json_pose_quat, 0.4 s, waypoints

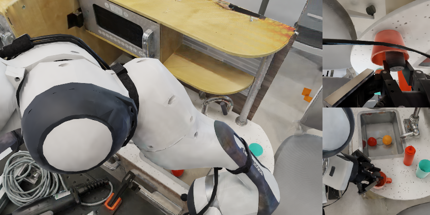R 548 -361 56, 66 12 -74, -18 98 0, 27. Camera 189 -356 896, 46 35 -82, 61 -79 0
{"arm": {"position": [0.548, -0.361, 0.056], "rotation": [0.356, -0.086, 0.930, 0.032], "gripper": 0.027}}

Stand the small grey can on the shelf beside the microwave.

{"arm": {"position": [0.548, -0.360, 0.142], "rotation": [0.358, -0.087, 0.929, 0.036], "gripper": 0.000}}
